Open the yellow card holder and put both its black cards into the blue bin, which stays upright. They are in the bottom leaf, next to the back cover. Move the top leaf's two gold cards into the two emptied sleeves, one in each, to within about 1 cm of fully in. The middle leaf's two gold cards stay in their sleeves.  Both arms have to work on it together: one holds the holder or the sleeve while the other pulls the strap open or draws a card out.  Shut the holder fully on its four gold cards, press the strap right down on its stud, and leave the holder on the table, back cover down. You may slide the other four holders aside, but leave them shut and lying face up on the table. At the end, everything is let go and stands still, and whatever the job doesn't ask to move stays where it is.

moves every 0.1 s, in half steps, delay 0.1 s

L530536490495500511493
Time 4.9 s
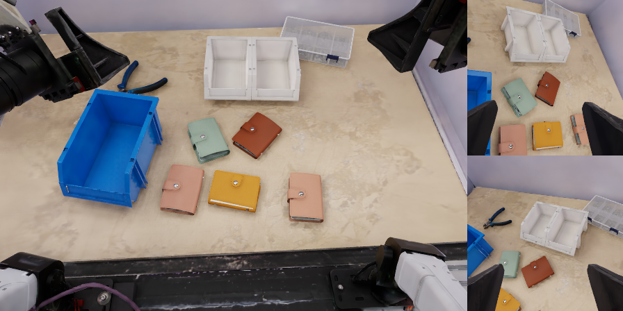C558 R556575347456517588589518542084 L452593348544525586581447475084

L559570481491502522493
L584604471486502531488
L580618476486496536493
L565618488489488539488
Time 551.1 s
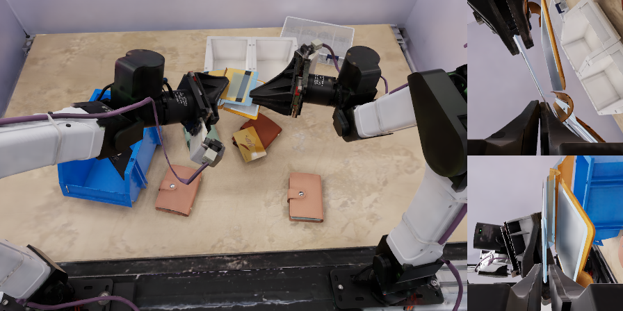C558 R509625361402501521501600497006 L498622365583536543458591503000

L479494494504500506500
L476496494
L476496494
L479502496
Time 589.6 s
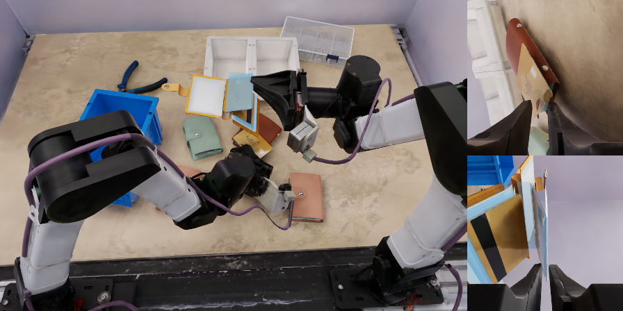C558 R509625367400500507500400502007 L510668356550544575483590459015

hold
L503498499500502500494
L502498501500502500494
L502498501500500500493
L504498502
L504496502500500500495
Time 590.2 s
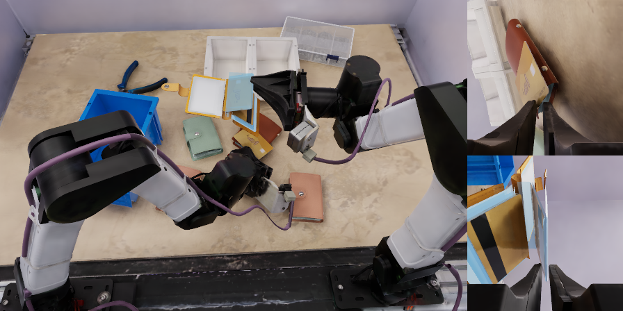C558 R509625367400500507500400502007 L510668356550544574483590459003

L502494501
L500494500
L498490499
L497476496
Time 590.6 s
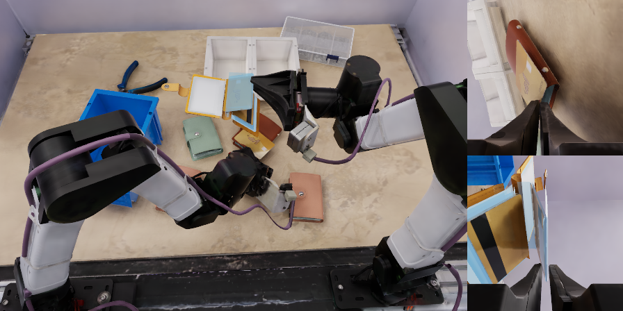C558 R509625367400500507500400502007 L510669356550544574482589458000

L496460494
L494440490
L493426487
L490444488
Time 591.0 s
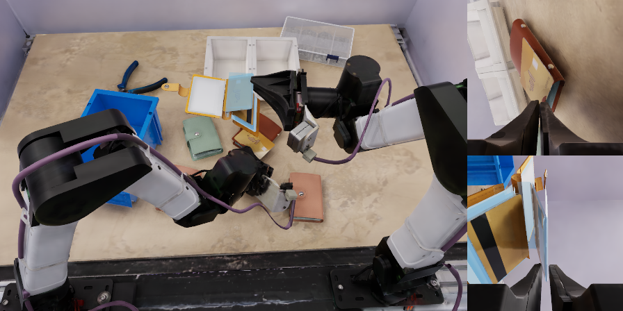C558 R509625367400500507500400502007 L511665356550545574482589458000

L487472491
L484500492
L483508494
L485504494
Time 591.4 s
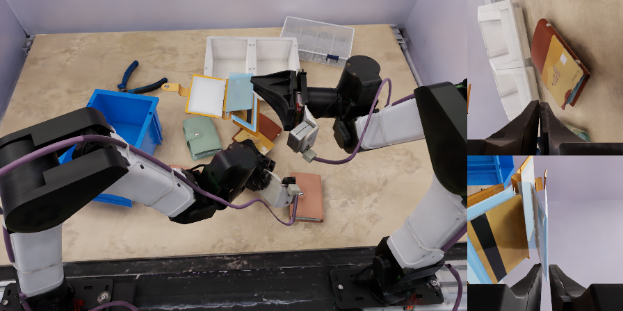C558 R509625367400500507500400502007 L511659355551543574484590459000

L487502495
L488502496
L492498498
L496494498
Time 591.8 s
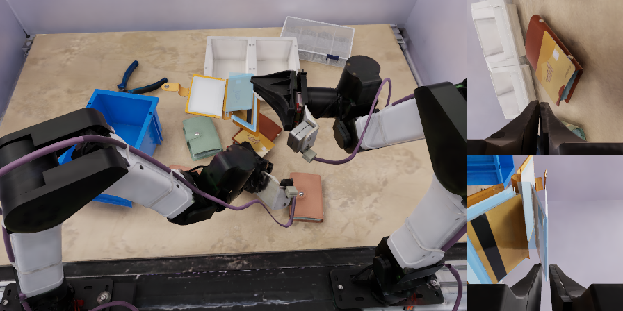C558 R509625367400500507500400502007 L510660355550545574482589458000

L500492500
L500496500
hold
hold
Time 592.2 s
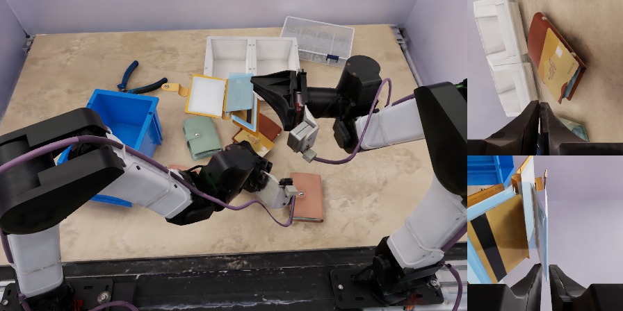C558 R509625367400500507500400502007 L509659355550544574483589459000

hold
L510512485500494496514
L520522474499486493510
L520522474499488493509
L521530477499484493509
L517526489499482493510
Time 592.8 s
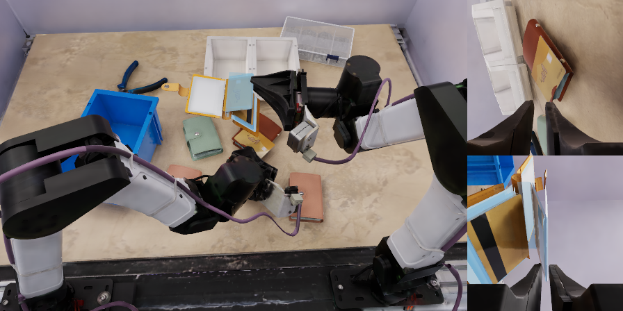C558 R509625367400500507500400502007 L511661349549544575485589458012

L520522492501480489508
L523516494501484489500
L519518498500488491500
L515518506501490494500
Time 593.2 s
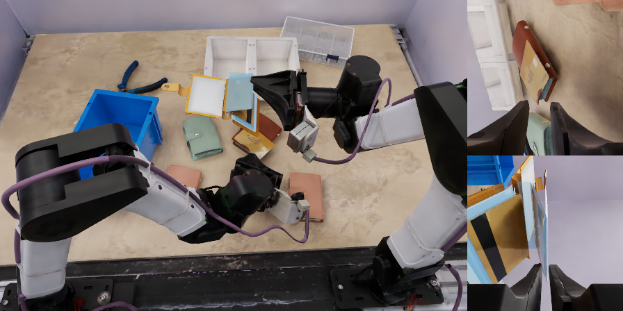C558 R509625367400500507500400502007 L513664347545543578490589456021

L513518509501492494500
L515522510502496496500
L517520511
L519520512
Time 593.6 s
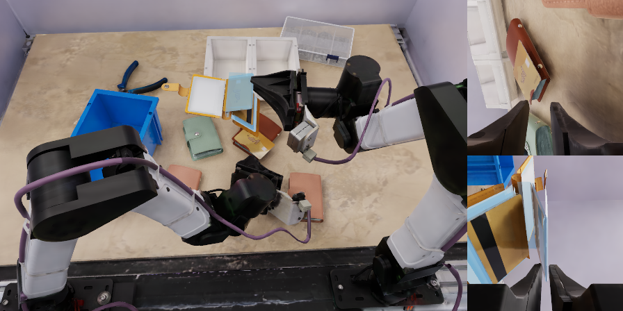C558 R509625367400500507500400502007 L512667347542544579492589455021

L518514509
L517508511
L515504510
L515502510
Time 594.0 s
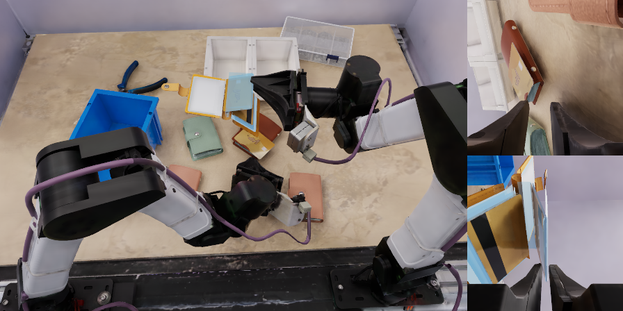C558 R509625367400500507500400502007 L513668347542544579492589455021

L515504510
L513504509
L512504508
L504504505
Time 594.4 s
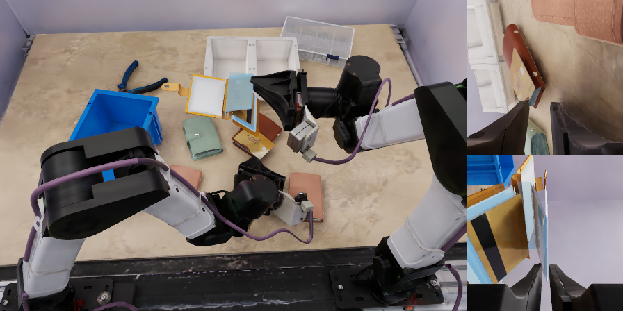C558 R509625367400500507500400502007 L514669347543542580493589456021

hold
hold
hold
hold
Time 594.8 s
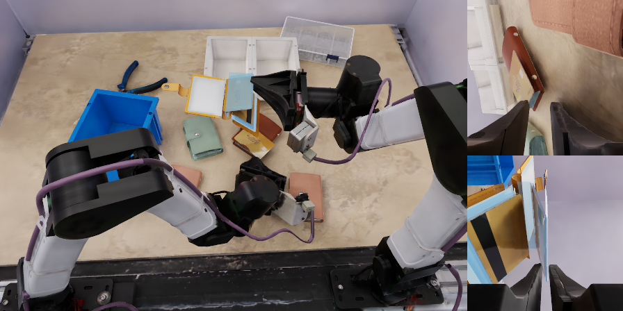C558 R509625367400500507500400502007 L515669348543542580494590456021

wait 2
L503500508
L508500515
L506500514
L505504516
L501508516
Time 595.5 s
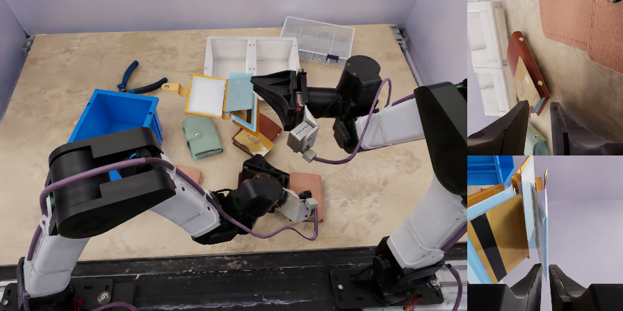C558 R509625367400500507500400502007 L516668349543540581495590457021

L503508513
L503508513
L503508511
L504510513
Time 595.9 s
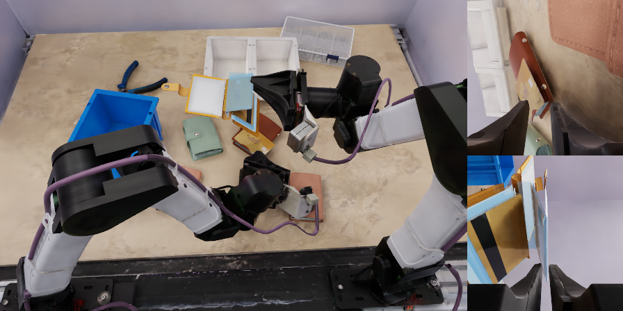C558 R509625367400500507500400502007 L517668351543540581496591458021

L503510515496504503500
L502512510495504504500
L500510504495504504500
L502510501495504504500
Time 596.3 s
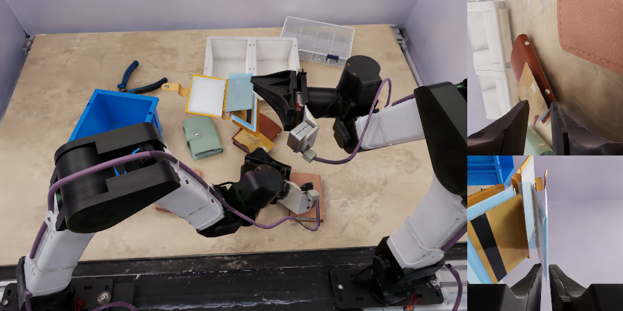C558 R509625367400500507500400502007 L518668353543540581496591458021

L500510500495504504500
L500512500495504504500
L498512499495504504500
L497512501495502504500
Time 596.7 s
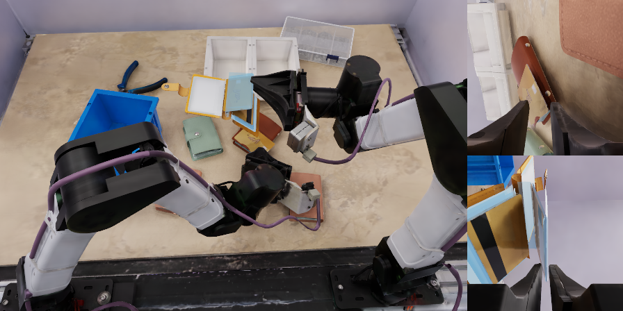C558 R509625367400500507500400502007 L518668353543540581496590458021

L497510501
L498506499
hold
hold
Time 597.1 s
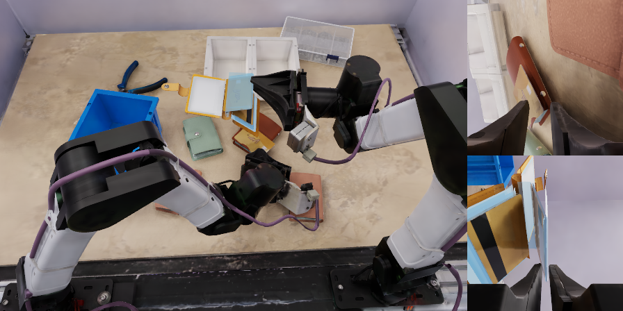C558 R509625367400500507500400502007 L518669353543542580494590456021

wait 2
L500494500
L500492500
L500488500
L500484500
L502482501501500498491
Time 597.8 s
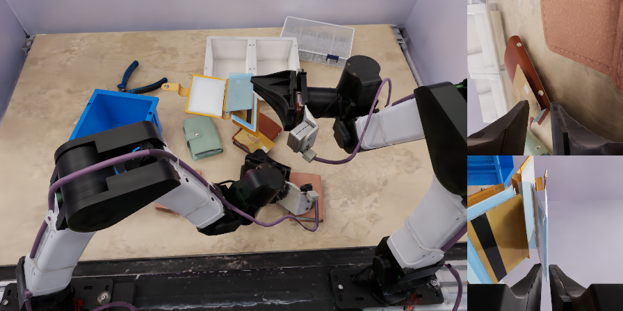C558 R509625367400500507500400502007 L517670353543543580493589456021

L502478501502500496491
L504474502502500496490
L504472502
L504470502503500495495
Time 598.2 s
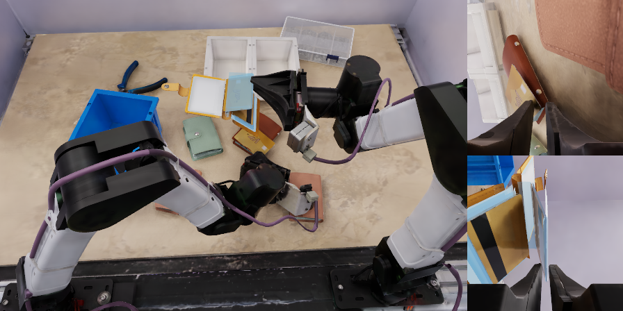C558 R509625367400500507500400502007 L517670353542544579492589455010

L502470501
L502468501502500496494
L502468501502500496495
L502466501
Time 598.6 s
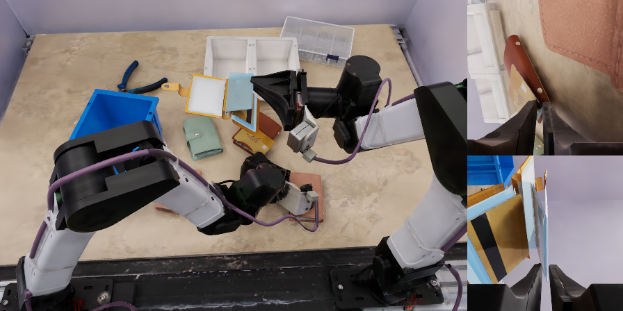C558 R509625367400500507500400502007 L517669353542543580492589456005

L502468501
L501460498
L498452495
L497438492
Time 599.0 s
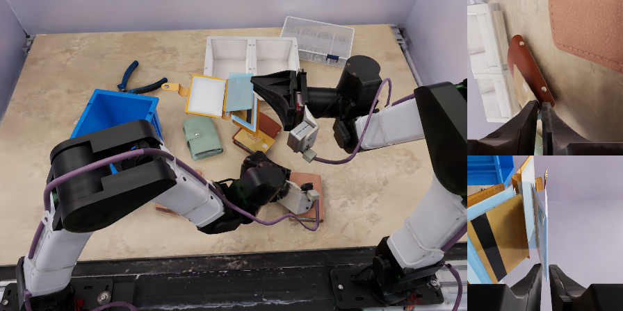C558 R509625367400500507500400502007 L517668353542543580492589456003

L497430489501498494498
L498438490502498492498
L499452493502498492498
L498470495501498494498
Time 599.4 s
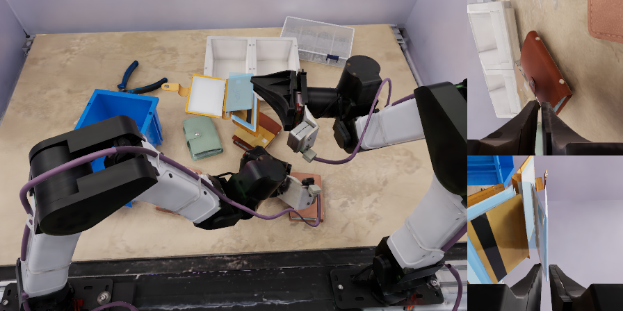C558 R509625367400500507500400502007 L517662353542543580492589456003

L496478494
L498476495501498494498
L500474496501498494498
L500474496503498495498
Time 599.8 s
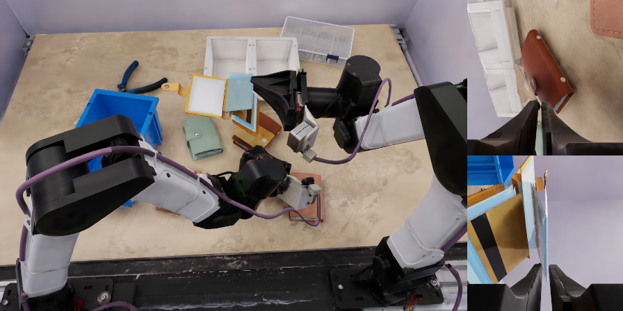C558 R509625367400500507500400502007 L517662353542544579492589455003

L500480496
L498490495
L497502496
L496506498
